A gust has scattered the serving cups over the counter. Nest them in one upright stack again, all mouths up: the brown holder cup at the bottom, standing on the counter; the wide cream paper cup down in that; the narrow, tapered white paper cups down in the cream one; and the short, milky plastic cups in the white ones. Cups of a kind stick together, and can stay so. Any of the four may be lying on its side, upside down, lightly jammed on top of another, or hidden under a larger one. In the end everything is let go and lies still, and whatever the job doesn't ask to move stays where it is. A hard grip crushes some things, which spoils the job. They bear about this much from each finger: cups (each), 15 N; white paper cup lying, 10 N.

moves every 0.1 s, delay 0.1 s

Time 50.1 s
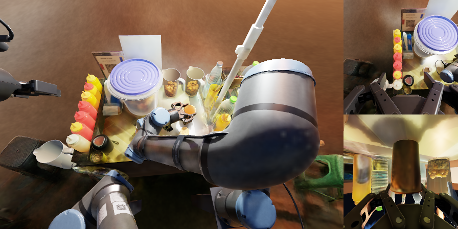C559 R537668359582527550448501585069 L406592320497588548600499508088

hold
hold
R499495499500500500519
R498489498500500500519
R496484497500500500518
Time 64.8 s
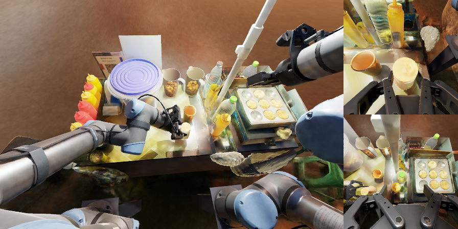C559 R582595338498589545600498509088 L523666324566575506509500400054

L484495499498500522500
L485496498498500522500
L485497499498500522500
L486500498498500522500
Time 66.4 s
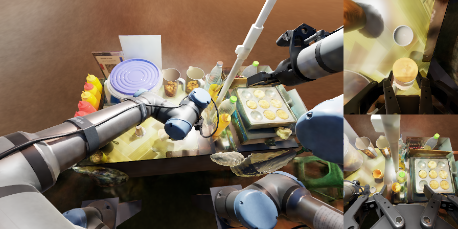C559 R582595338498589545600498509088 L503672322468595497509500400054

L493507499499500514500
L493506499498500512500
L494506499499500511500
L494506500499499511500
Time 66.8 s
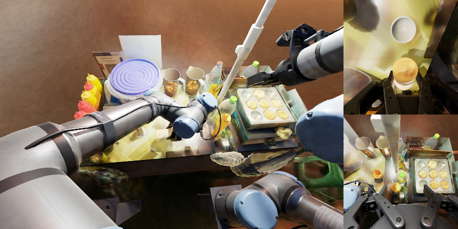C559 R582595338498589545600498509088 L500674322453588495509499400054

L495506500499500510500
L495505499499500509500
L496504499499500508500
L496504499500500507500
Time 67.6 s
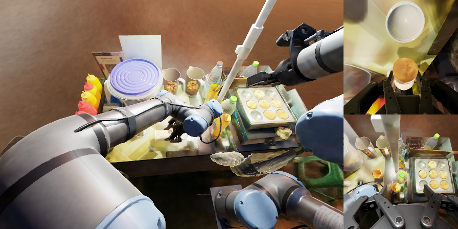C559 R582595338498589545600498509088 L497678322436577493510499400054

L499502500499500504500
L498502499500500503500
L498502499500500503500
L498502499500500504500
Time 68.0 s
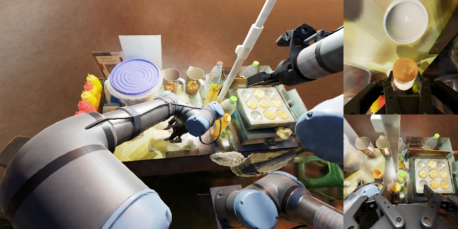C559 R582595338498589545600498509088 L496678322432573493509499400054

L498503499499500504500
L498502500499500504500
L498502500500500503500
L498502500500500504500
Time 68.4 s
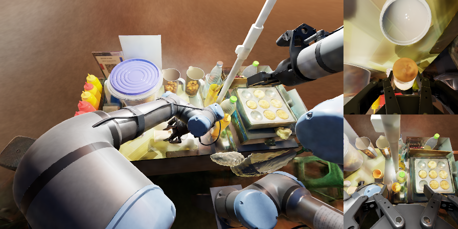C559 R582595338498589545600498509088 L495679321429570493509499400054

L498502500500500504500
L498502500500500504500
L499502500500500503500
L499502500500500503500
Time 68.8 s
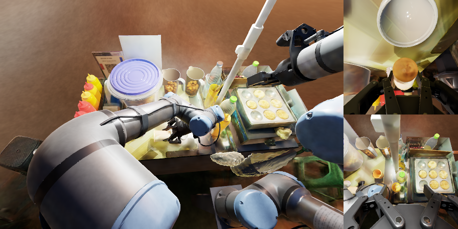C559 R582595338498589545600498509088 L495680321426566493509500400054

hold
hold
hold
hold
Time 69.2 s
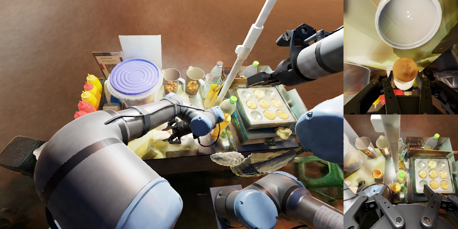C559 R582595338498589545600498509088 L494680321424565493509500400054

L501503500
L501505500
L501506500
L500505500
L500505499
L499505499
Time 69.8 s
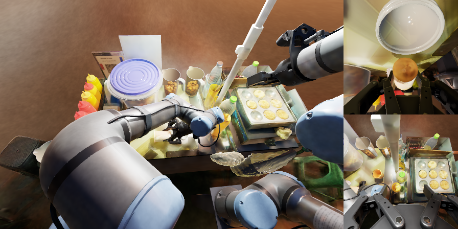C559 R582595338498589545600498509087 L495682322424565493509500400054

L499504499
L499504499
L500504499
L500504499
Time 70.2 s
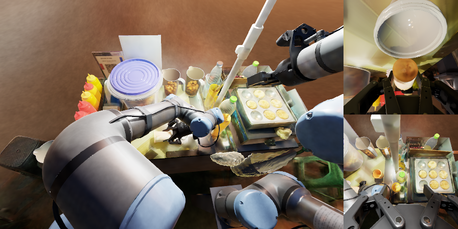C559 R582595338498589545600498509087 L495683322424565493509500400054

L500503499
L500503500
L499503499
L499504499
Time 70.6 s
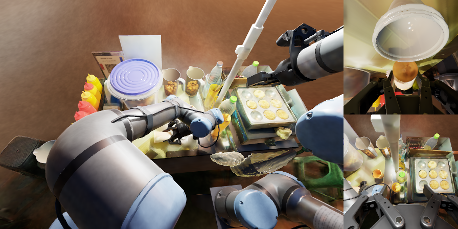C559 R582595338498589545600498509087 L495684322424565493509500400054

L499503499
L500503500
L500503499
L500504499500499500500
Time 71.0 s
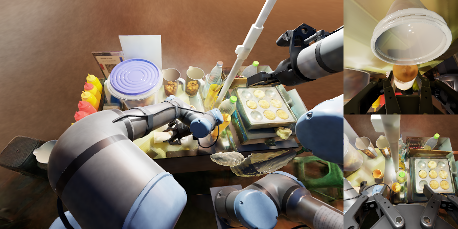C559 R582595338498589545600498509087 L495685322424565493509500400054

L500503499
L499502500
hold
hold
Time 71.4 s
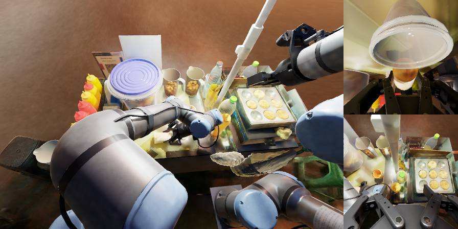C559 R582595338498589545600498509087 L495686321424565492510500401054

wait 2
L497502500500500492534
L494502499501500484534
L492501499502500479533
L493500499502500479520
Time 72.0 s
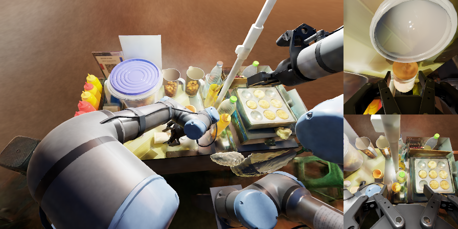C559 R582595338498589545600498509087 L494687321433574493510499401074

L493501499502500479508
L493501499502500479500
L493501499502500479500
L493501499502500479500
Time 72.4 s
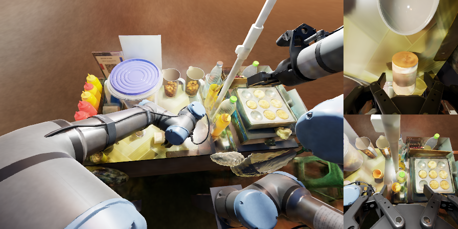C559 R582595338498589545600498509087 L491687321455589495510500401088

L493501499502500479500
L493501500502500480500
L495500500501501487500
L496500499501501488500
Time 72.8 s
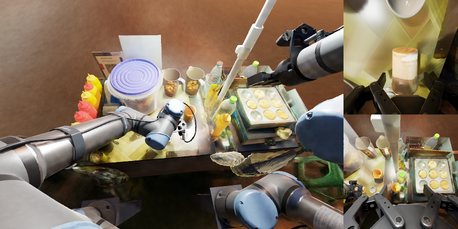C559 R582595338498589545600498509087 L489688321479598497510500400088

L496500499501500487500
L495501499501499486500
L496500500501500488500
L497501499501500489500
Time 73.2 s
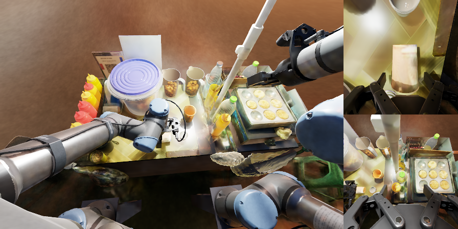C559 R582595338498589545600498509087 L487688321495600499510499400088

L497500500501500488500
L497500499501500490500
L497500500501500491500
L497500499501500492500
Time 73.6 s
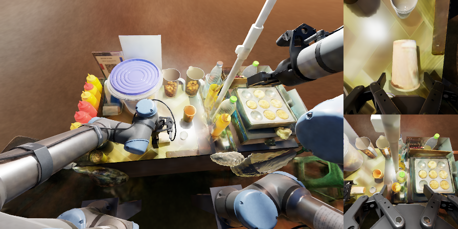C559 R582595338498589545600498509087 L486689321509600500509499400088

L498500500501500492500
L498500499501500493500
L498500500501500494500
L498500499501500494500
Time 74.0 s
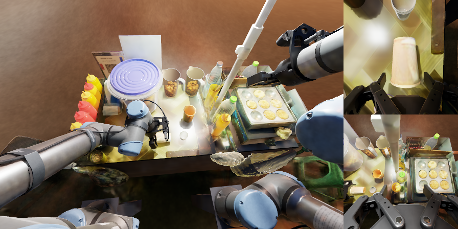C559 R582595338498589545600498509087 L485689321518598501509499400088

L499500500500500496500
L499500499500500496500
L498500500500500495500
L498500499501500493500
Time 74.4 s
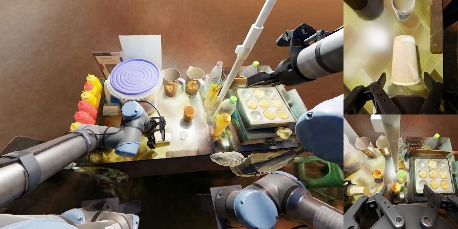C559 R582595338498589545600498509087 L484689321524597501509499400088

L498500500501500493500
L498500499501500494500
L498500500501500494500
L499500499500500495500
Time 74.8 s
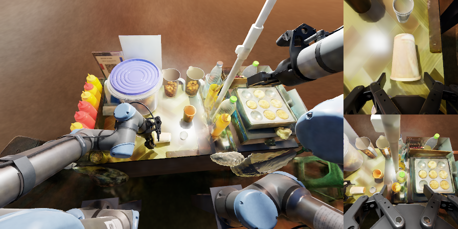C559 R582595338498589545600498509087 L484689321532595503509500400088

L499499500500500497500
hold
hold
hold
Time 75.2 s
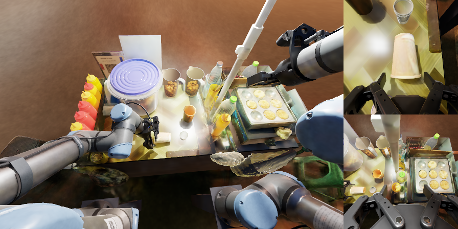C559 R582595338498589545600498509087 L483689321535594503509499400088

hold
L500500499500500500473
L500500499500500500473
L500500500500500500474
L500500500500500500491
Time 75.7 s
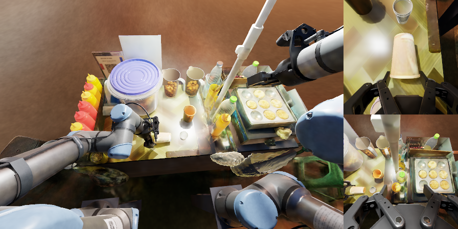C559 R582595338498589545600498509087 L483689320535594503509499400067

hold
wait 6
L500496500
L500492500
L500488501
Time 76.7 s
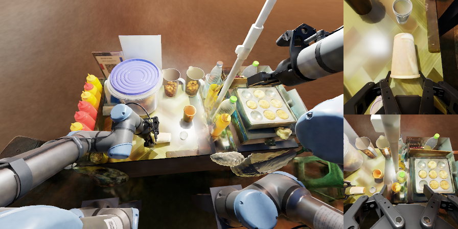C559 R582595338498589545600498509087 L483689320535594502509499400063

L500488502
L500487501
L500487501
L500491501
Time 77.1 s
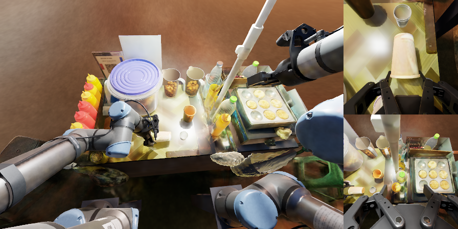C559 R582595338498589545600498509087 L483684320535594502509499400063

L500496501
hold
hold
L501499502502502500500
L502497507506507502500
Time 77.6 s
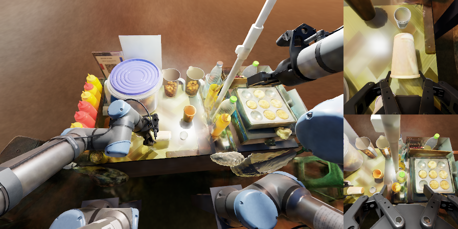C559 R582595338498589545600498509087 L483683320535594503509499400063

L504493513511513505500
L507489518516520508500
L511484524520526511500
L515478529524531513500
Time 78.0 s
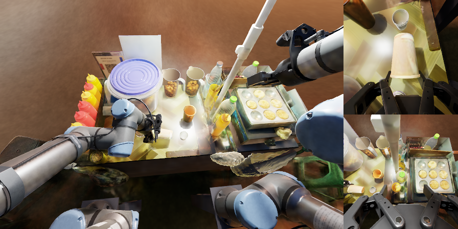C559 R582595338498589545600498509087 L485680325529595511490514402063

L519472532526533515500
L524465533528535517500
L529458532530535518500
L533452530531535519500
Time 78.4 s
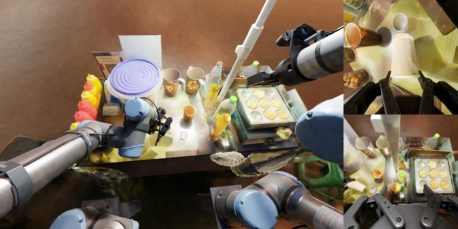C559 R582595338498589545600498509087 L492669337520592533447538425063

L535448525530533519500
L537446521529530520500
L536446515527526519500
L534448510525523517500
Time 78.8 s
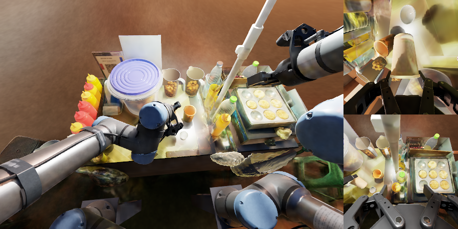C559 R582595338498589545600498509087 L505650346517579558414541470063

L531452505522519515500
L526460501518515512500
L519469499514510510500
L511481499508506506500
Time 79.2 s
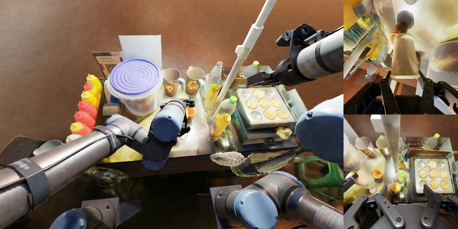C559 R582595338498589545600498509087 L515634348519565574404527500063

L505491500504502502500
L502498500
hold
hold
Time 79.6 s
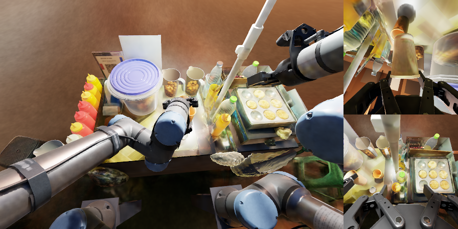C559 R582595338498589545600498509087 L517630348519561577403524505063

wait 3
L504502504502502502500
L514506514506505505500
L526513526512508509500
L534520531517510511500
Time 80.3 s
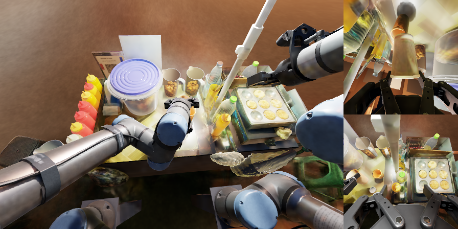C559 R582595338498589545600498509087 L520632351520558579402520510063

L535526528518510513500
L530526520516509511500
L520518512511506508500
L509509505505503503500
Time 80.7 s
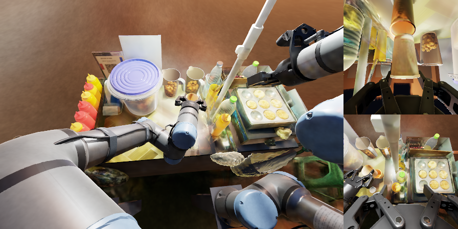C559 R582595338498589545600498509087 L532640360522544587403502524063

L502501502
hold
hold
hold
